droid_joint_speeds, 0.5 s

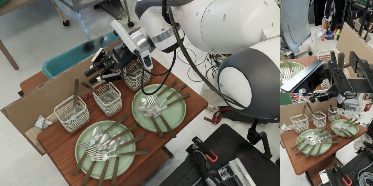R joints -18 46 5 -86 72 98 47, 705 77 198, 14 96 -25, 99 -14 2, 31. Camera 236 252 822, 42 -35 -84, -64 -77 0

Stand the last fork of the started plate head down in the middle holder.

[0.06, -0.20, -0.12, 0.07, -0.63, -0.21, 0.07, 0.48]
